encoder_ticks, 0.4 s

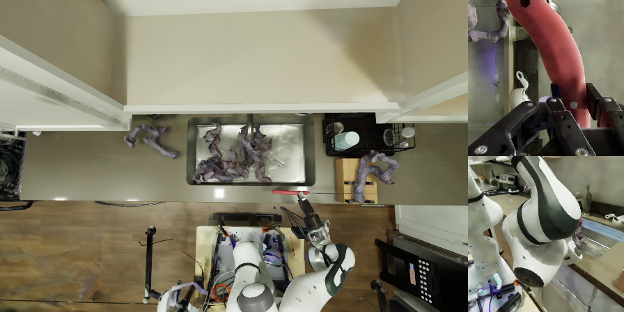R joints -58 -14 -15 -159 81 88 -55, 348 -204 156, 90 44 0, 0 0 100, 30. Camera 420 54 1150, 9 6 -99, 5 -100 -6
1388,1892,1879,237,2970,3045,1424,30

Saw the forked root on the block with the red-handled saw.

1384,2048,1855,385,2964,2994,1419,0
